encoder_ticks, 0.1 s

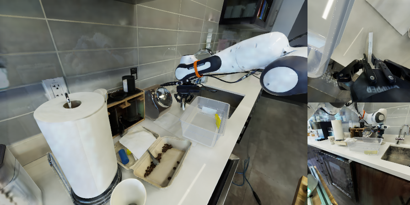R joints -1 49 -11 -66 7 114 32, 748 -112 196, -3 -3 -100, 69 73 -4, 21. Camera 252 525 635, 70 -53 -47, -59 -80 2
2040,2606,1919,1293,2123,3342,2412,21

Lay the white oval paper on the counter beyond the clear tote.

2030,2615,1934,1301,2151,3337,2394,61
